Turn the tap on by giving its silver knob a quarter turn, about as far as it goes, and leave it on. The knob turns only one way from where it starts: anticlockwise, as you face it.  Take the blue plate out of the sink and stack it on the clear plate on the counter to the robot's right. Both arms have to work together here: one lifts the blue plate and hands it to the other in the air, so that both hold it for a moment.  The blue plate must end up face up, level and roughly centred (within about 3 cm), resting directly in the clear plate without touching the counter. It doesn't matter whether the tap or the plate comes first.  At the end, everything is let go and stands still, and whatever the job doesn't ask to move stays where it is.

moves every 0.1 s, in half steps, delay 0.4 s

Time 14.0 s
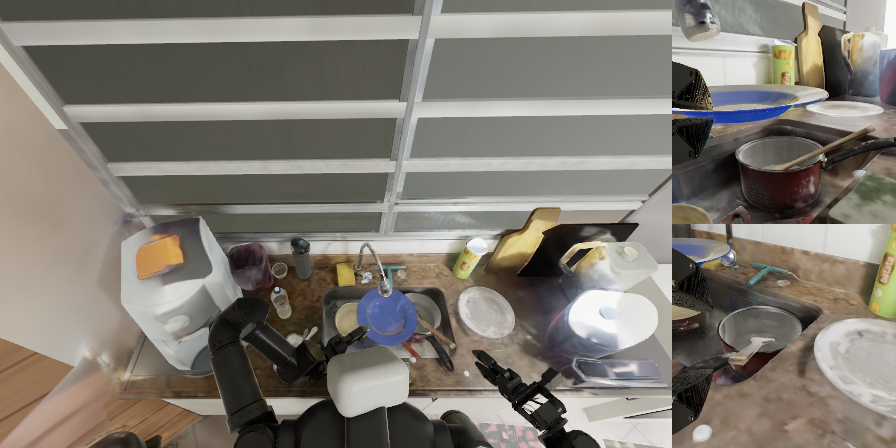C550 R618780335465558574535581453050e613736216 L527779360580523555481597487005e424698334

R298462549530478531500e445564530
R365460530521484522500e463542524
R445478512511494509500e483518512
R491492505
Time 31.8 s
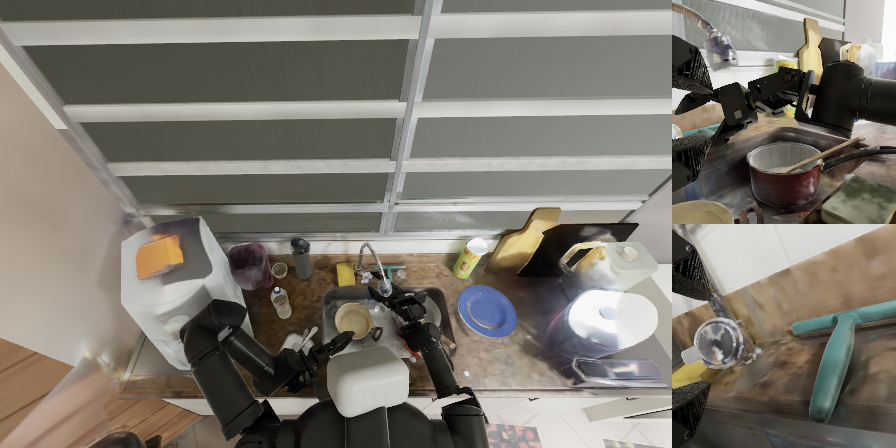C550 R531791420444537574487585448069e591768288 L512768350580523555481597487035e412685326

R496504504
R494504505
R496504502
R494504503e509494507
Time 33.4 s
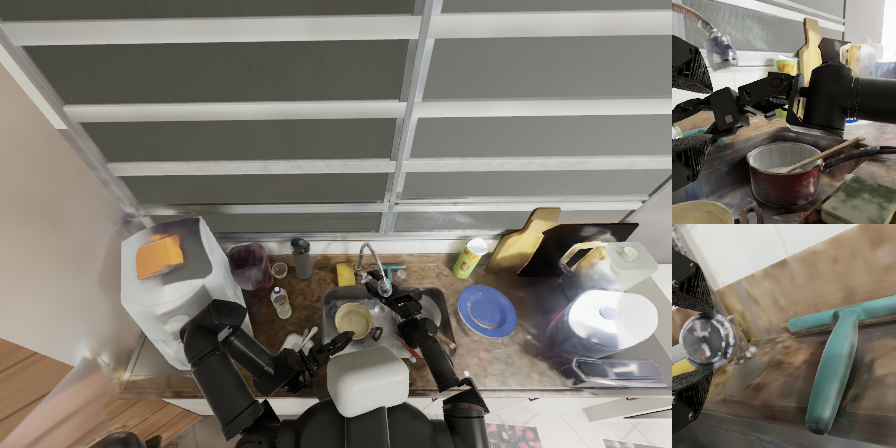C550 R529794424445538574489585448049e592765293 L512768350580523555481597487035e412685326

R500498502528482465490
R500496502542472445490
R500496502552464430490
R500496502558460423490
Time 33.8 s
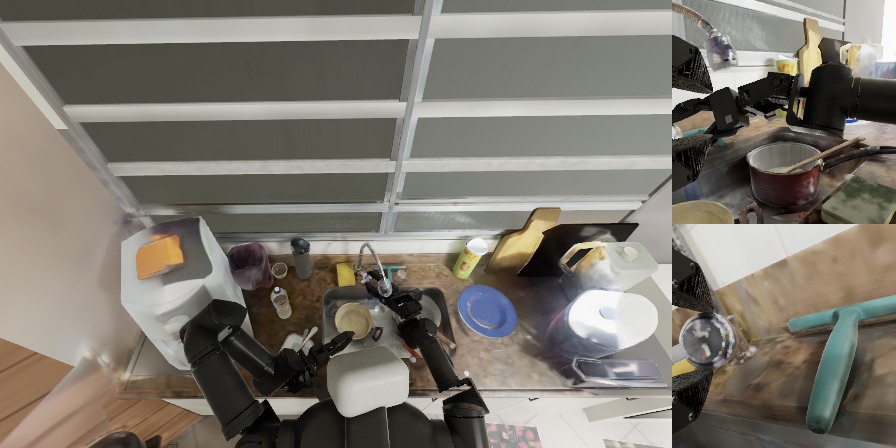C550 R529794424445538574491586449049e593765293 L512768350580523555481597487035e412685326

R500494502559460421490
R498494502558462423490
R498492502556462425490
R498492502545470440490
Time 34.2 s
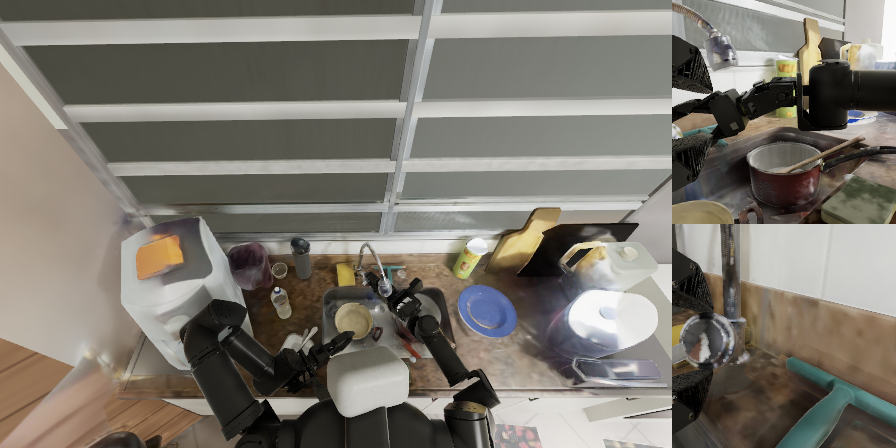C550 R529795424445538574539591483049e601759297 L512768350580523555481597487035e412685326

R498490502535478456490
R496490502525484469490
R496490502518488478490
R496490502511492491490
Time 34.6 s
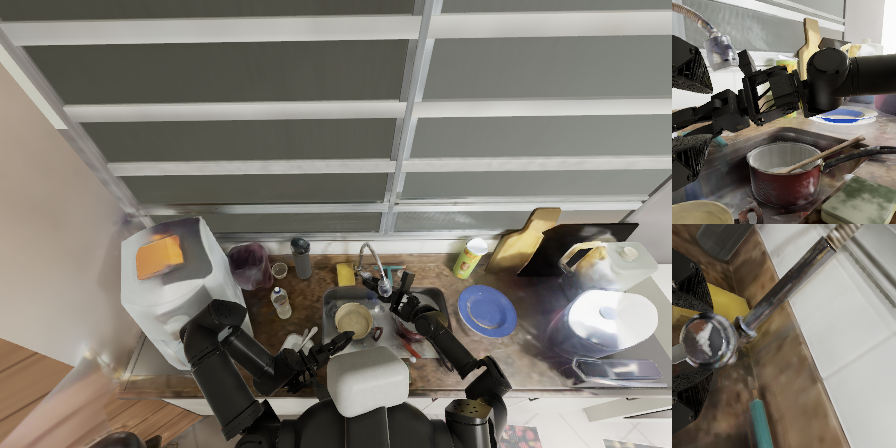C550 R530795424445538574579553531049e609752302 L512768350580523555481597487035e412685326

R496490502506498497490
R496492502
R496492502
R496490502
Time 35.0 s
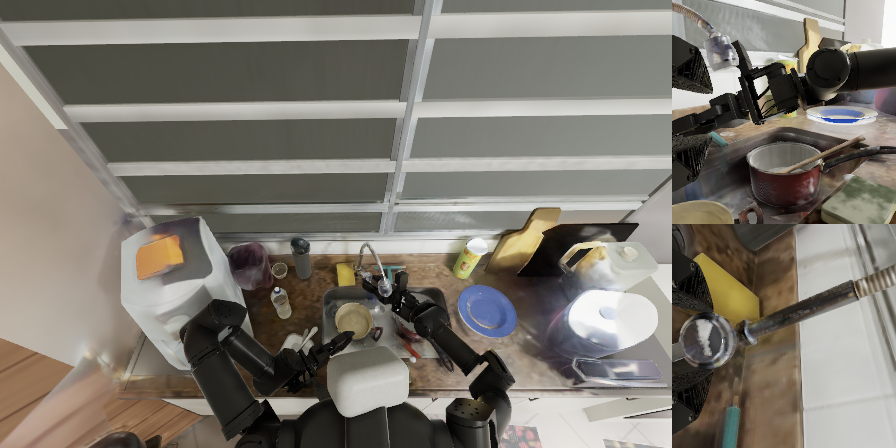C550 R530795424445538574584530546050e611749304 L512768350580523555481597487035e412685326

R496490502
R496492502
R496492502
R496492502502498502521
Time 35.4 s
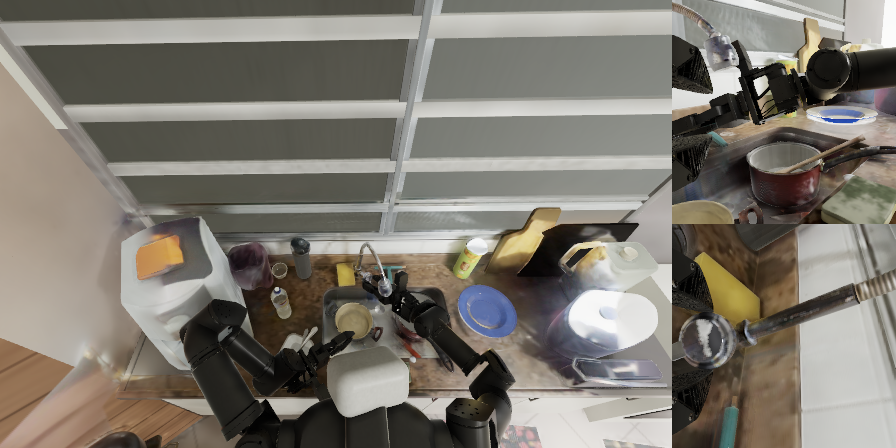C550 R530795424445538575584528547050e611749304 L512768350580523555481597487035e412685326

R496492502502498502521
R498494500500500502518
R504502500498502500508
R504504500
R504506498
R502504498
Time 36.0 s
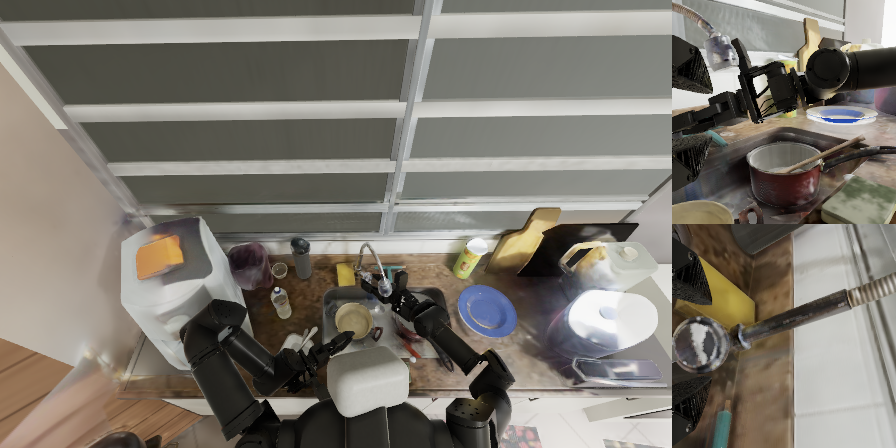C550 R529793424444537575583528548065e611749305 L512768350580523555481597487035e412685326

hold
R516486482
R530470466
R551460468
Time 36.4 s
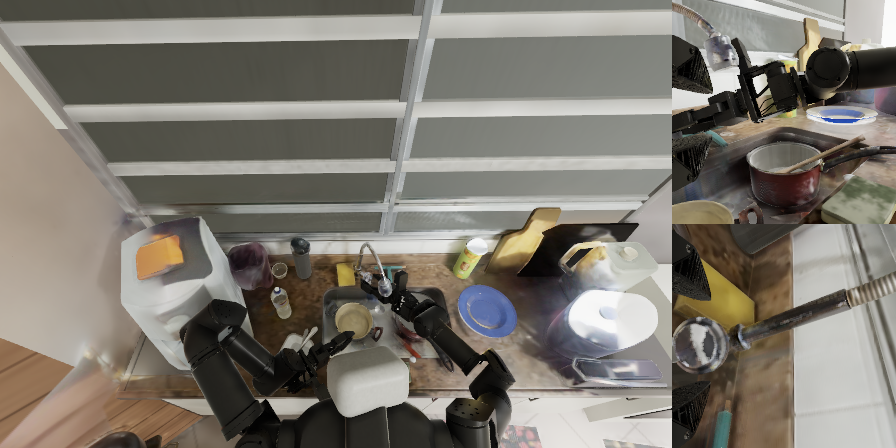C550 R529793424445537575583529547069e611748304 L512768350580523555481597487035e412685326

R559458473
R560462483
R553466488
R537476492
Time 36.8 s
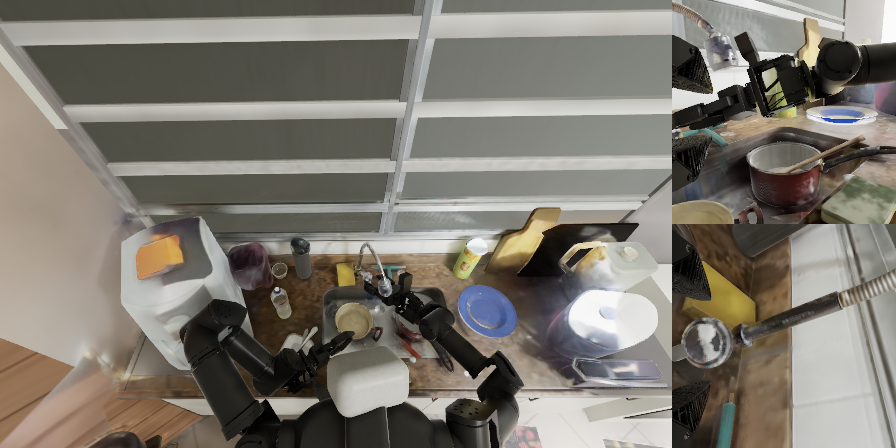C550 R534789420445537575583529547069e616746301 L512768350580523555481597487035e412685326

R528482495
R511492495
R504498498
hold
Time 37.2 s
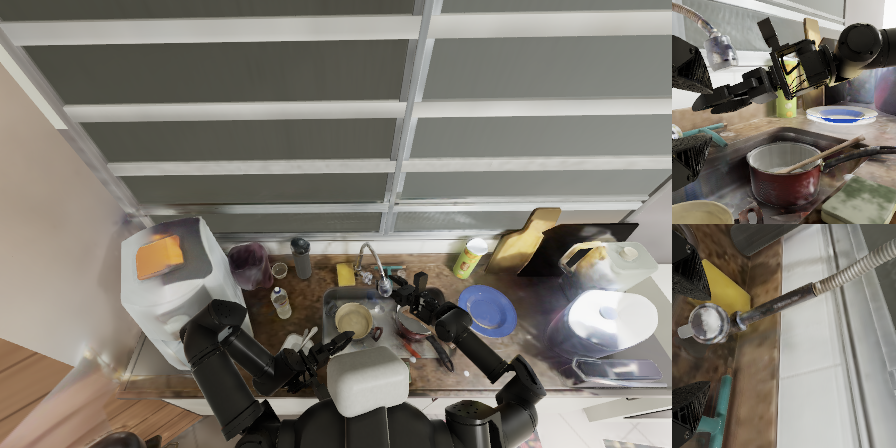C550 R546782417445537575583529547069e625740296 L512768350580523555481597487035e412685326

hold
hold
hold
hold
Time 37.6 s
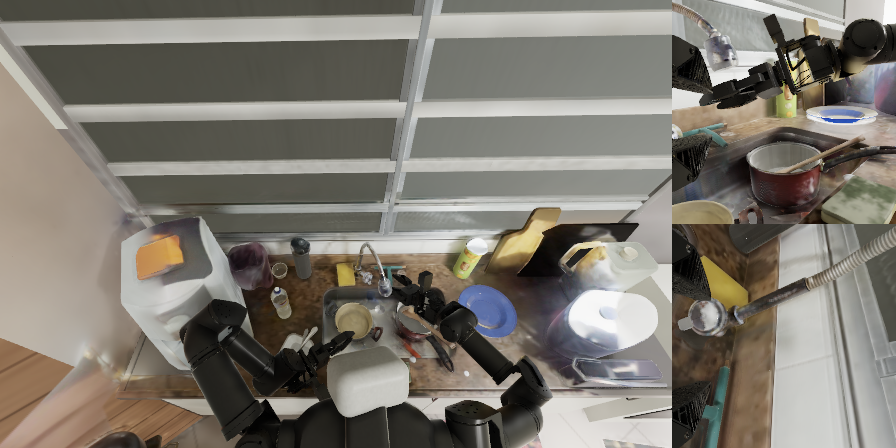C550 R548780417445537575584529547069e627738295 L512768350580523555481597487035e412685326

hold
hold
hold
hold
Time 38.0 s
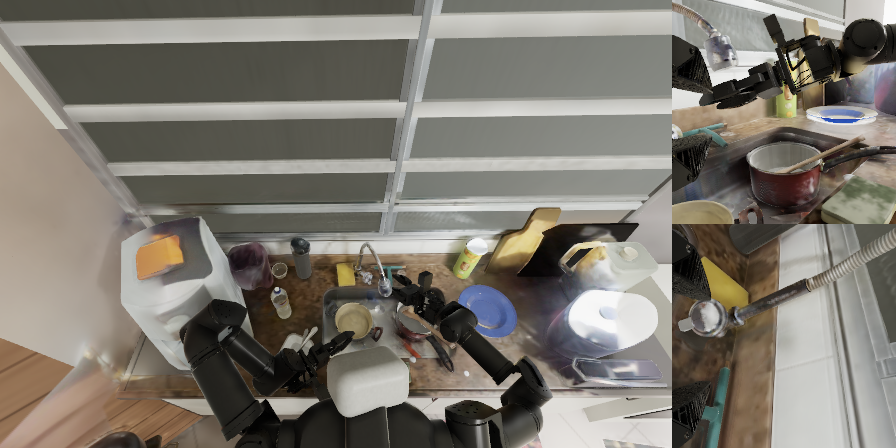C550 R548780416445537575583529547069e627738295 L512768350580523555481597487035e412685326

hold
hold
hold
hold
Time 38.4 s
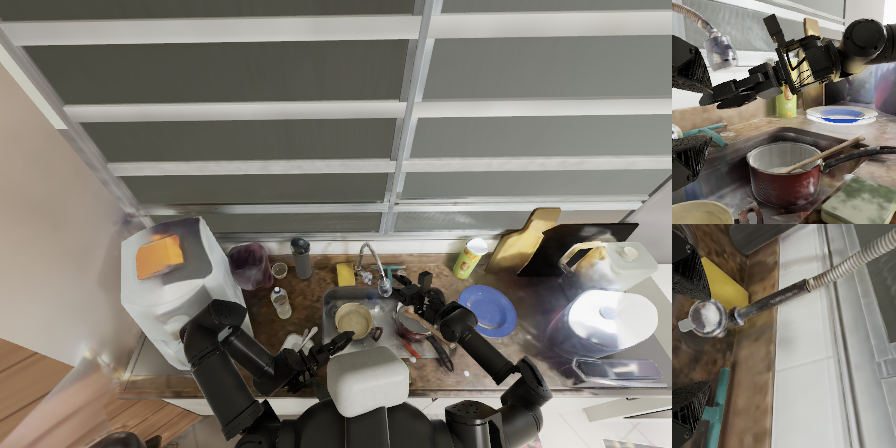C550 R548780416445537575583529547069e627738295 L512768350580523555481597487035e412685326

hold
hold
hold
hold
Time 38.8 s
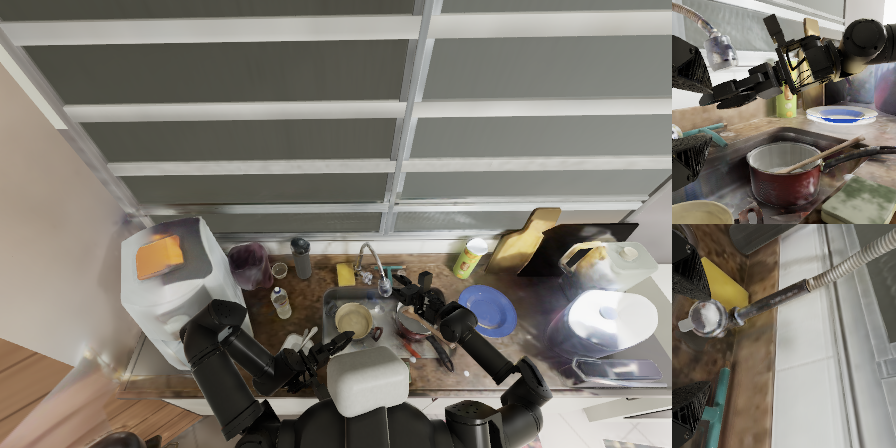C550 R548780416445537575583529547069e627738295 L512768350580523555481597487035e412685326

done
